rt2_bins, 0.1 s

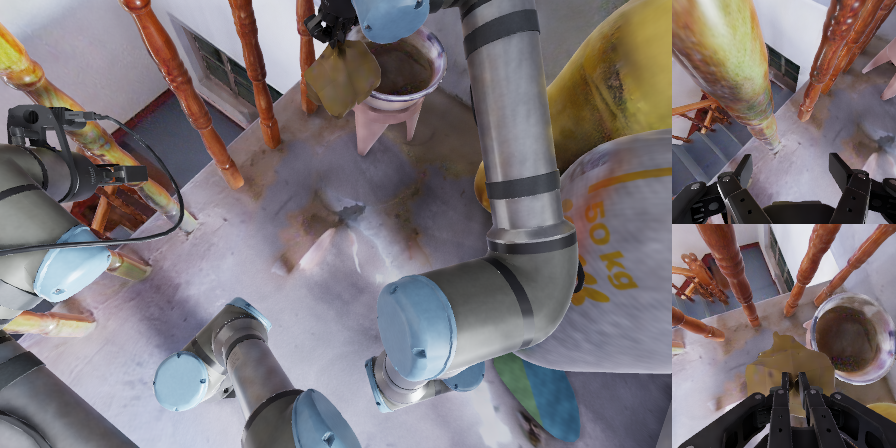R 607 -46 536, 33 4 -94, 46 -88 13, 15. L 378 369 444, 49 0 -87, 1 -100 0, 88. Camera 71 5 992, 33 -6 -94, -6 -100 5

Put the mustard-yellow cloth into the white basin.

0 143 114 127 129 125 126 254 128 128 128 128 128 128 0
